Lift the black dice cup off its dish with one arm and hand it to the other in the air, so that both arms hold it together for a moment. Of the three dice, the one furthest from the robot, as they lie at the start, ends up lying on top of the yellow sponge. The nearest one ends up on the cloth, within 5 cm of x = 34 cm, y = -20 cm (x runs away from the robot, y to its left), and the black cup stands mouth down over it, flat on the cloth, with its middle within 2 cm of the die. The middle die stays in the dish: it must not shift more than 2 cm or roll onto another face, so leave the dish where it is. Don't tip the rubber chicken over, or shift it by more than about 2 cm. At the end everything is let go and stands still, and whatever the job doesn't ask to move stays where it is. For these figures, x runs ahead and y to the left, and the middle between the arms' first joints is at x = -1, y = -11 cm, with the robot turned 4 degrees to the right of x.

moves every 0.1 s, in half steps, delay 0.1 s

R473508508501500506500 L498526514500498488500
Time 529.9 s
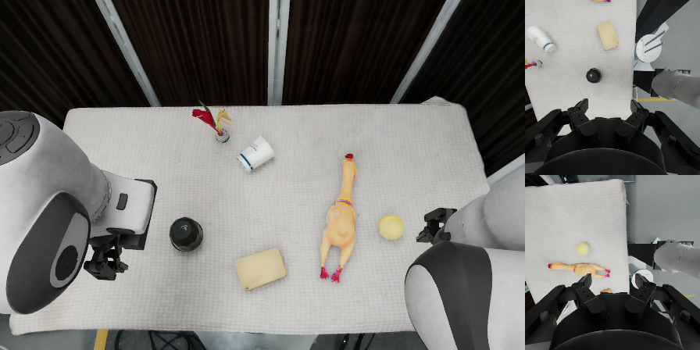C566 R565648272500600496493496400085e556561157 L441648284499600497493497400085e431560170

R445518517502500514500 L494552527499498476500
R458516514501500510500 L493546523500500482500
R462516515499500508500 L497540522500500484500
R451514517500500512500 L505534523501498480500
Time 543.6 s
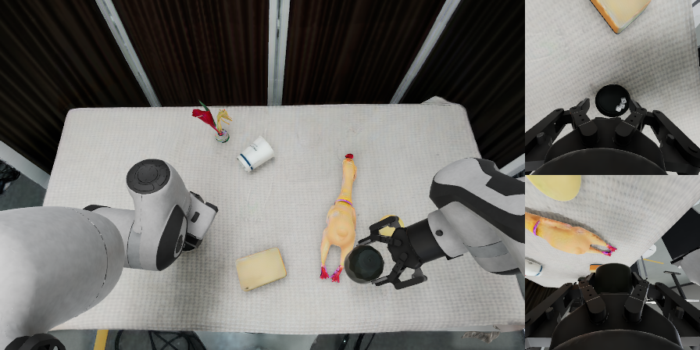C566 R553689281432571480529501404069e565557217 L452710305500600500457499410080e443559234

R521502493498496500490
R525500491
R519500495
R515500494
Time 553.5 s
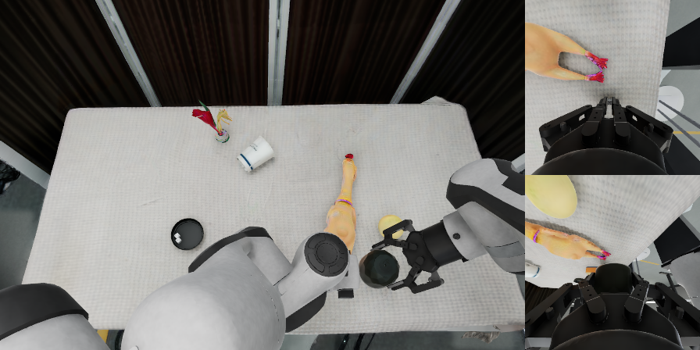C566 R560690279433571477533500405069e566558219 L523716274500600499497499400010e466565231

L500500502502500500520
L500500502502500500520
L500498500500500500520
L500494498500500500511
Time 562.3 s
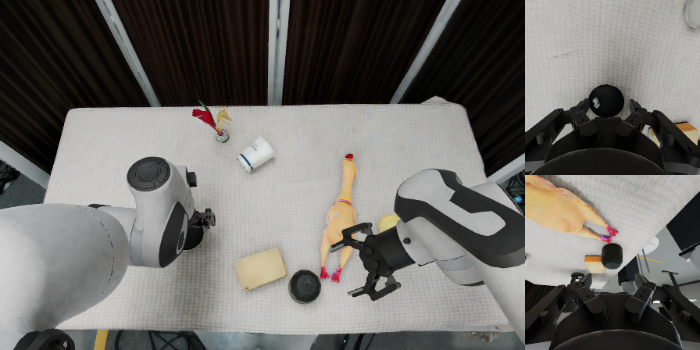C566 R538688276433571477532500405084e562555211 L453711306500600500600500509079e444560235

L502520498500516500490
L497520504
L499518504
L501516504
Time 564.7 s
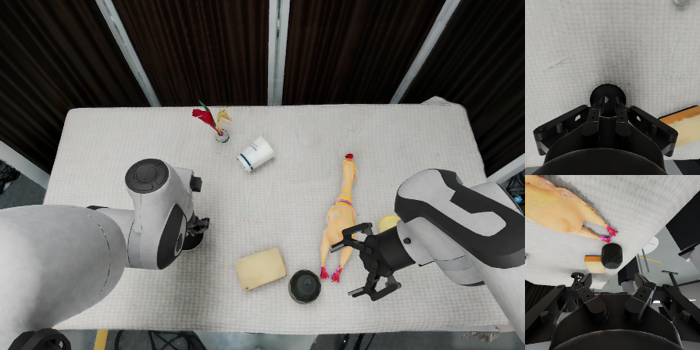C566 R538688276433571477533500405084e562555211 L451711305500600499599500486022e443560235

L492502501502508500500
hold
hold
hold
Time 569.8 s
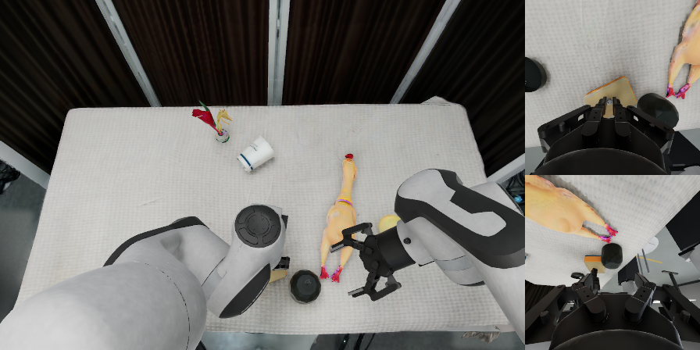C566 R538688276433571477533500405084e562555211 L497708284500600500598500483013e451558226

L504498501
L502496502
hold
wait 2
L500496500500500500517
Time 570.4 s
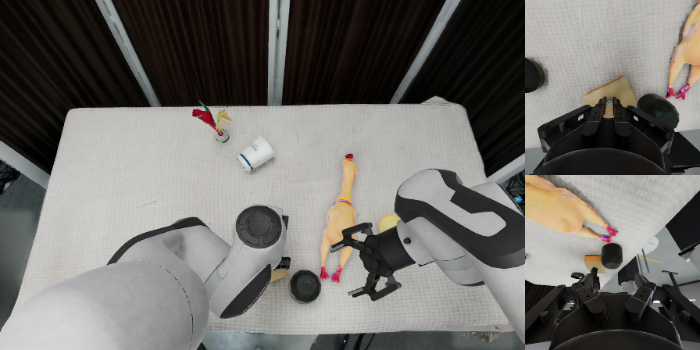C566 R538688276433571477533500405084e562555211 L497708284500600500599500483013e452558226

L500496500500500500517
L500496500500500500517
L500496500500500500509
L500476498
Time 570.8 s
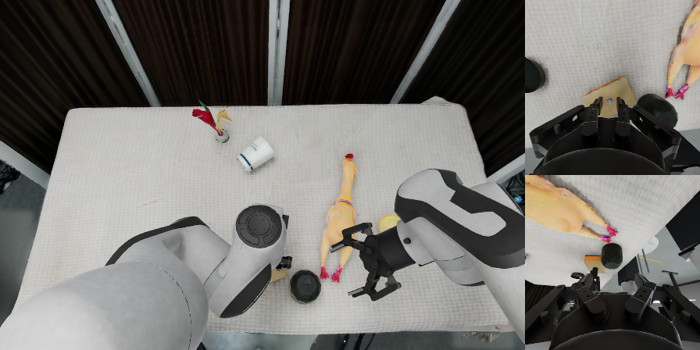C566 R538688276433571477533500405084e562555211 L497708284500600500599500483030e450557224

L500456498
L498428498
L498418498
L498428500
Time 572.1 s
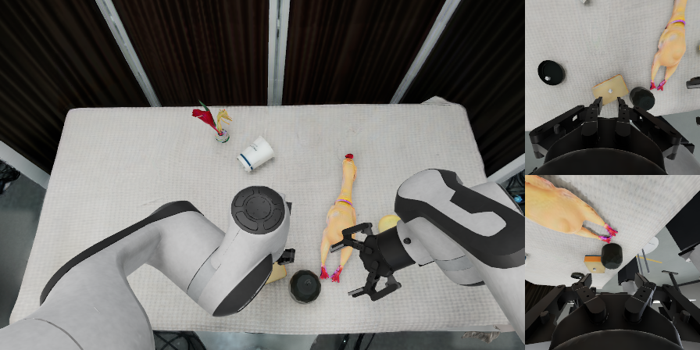C566 R538688276433571477533500405084e562555211 L497688284500600500599500483030e440553211

hold
hold
hold
hold
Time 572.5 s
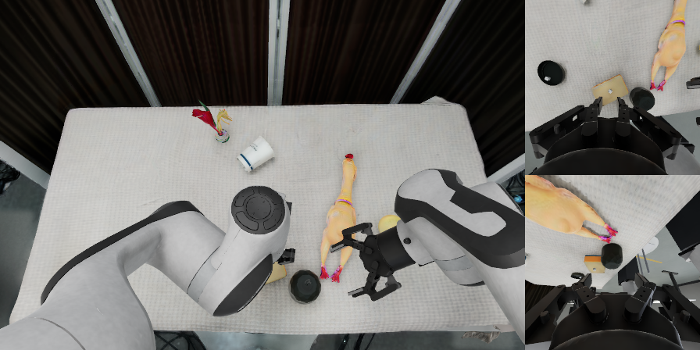C566 R538688276433571477533500405084e562555211 L497688284500600500599500483030e440553211

hold
hold
hold
hold
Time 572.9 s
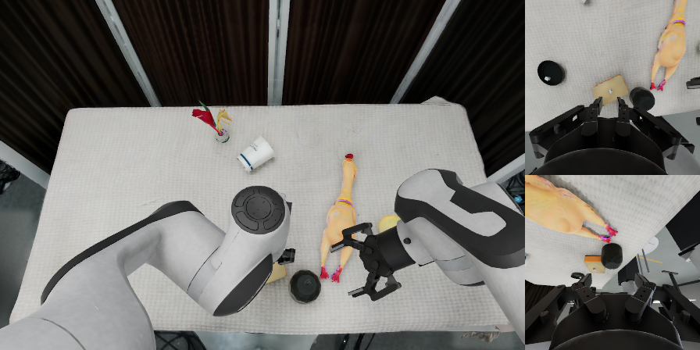C566 R538688276433571477533500405084e562555211 L497688284500600500599500483030e440553211

hold
hold
hold
hold
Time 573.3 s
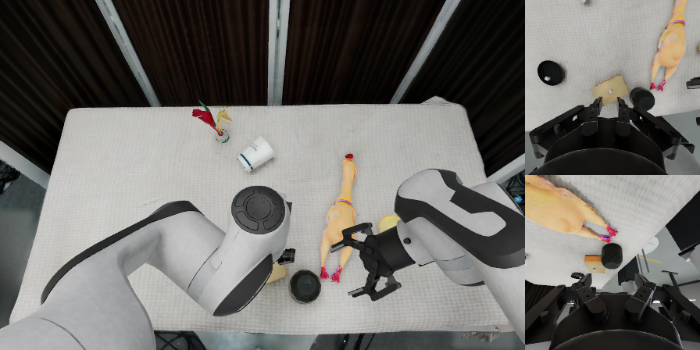C566 R538688276433571477533500405084e562555211 L497688284500600500599500483030e440553211

done
